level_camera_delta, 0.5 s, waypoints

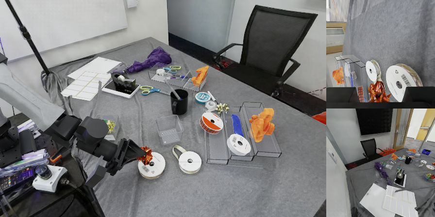R -105 524 354, 79 60 -13, -60 80 8, 21. Camera 623, -4 67 74, 100 6 0

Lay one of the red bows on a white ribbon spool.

R512516503501498496495
